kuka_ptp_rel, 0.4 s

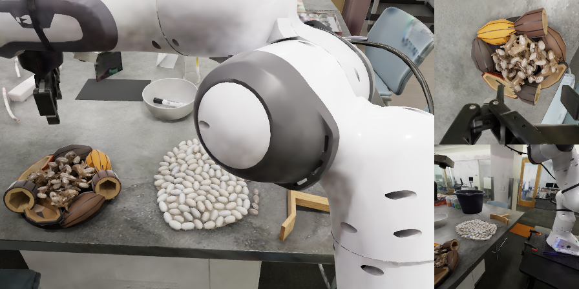R joints 23 29 30 -76 -16 109 -50, 515 518 262, 11 8 -99, -97 -21 -12, 70. Camera -124 199 717, 76 -1 -65, 0 -100 1

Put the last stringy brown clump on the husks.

PTP_REL {A1 -0.05, A2 0.14, A3 0.08, A4 0.21, A5 -0.09, A6 -0.19, A7 0.07}
GRIP(69.8)
